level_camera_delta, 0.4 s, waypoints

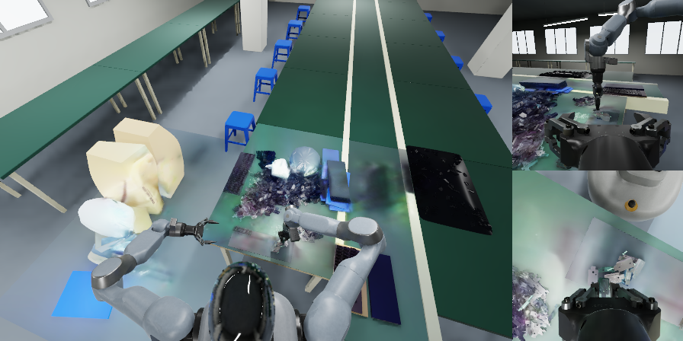R 139 1253 498, -10 100 1, -98 -9 -17, 18. L -224 1100 485, 99 17 -1, -1 0 -100, 103. Camera 1284, -1 77 64, 100 2 0

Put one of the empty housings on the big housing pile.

R472495555545502501493 L500500500500500500500
